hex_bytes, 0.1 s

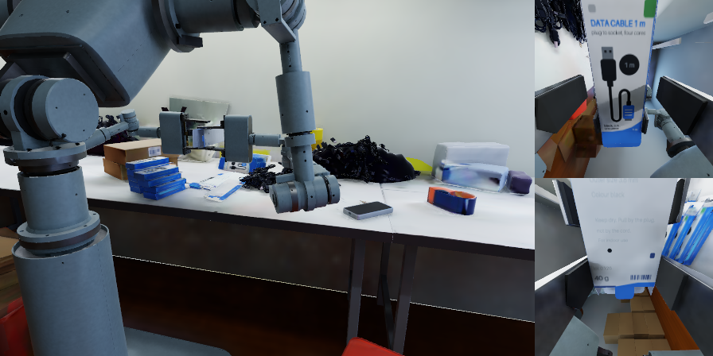R -223 158 1103, -96 0 27, 0 100 -1, 62. L -221 156 1162, 96 0 -26, 0 -100 -1, 88. Camera 382, 0 26 96, 100 0 0

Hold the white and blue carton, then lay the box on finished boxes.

8008008008008008005C380F7FE803800800800000
